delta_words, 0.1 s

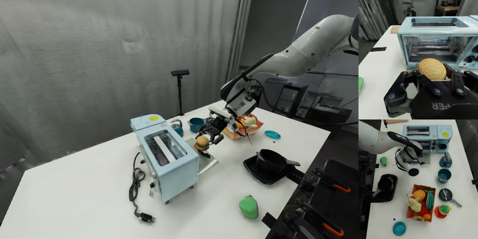R 103 434 491, -74 46 -49, -55 1 84, 67. Camera 587, -1 51 86, 100 2 0

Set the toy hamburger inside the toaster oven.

R left 51 down 31 cw 2 tipleft 1 close 39
